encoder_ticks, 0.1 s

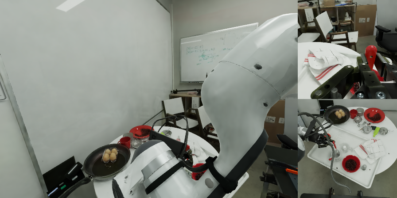R joints 41 56 -11 -84 -40 77 -32, 516 90 283, -20 -95 -22, -98 20 0, 16. Camera 388 543 640, 55 -80 -24, -83 -55 -6
2511,2689,1928,1093,1588,2930,1680,16

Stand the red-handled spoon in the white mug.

2508,2704,1929,1102,1590,2936,1684,0
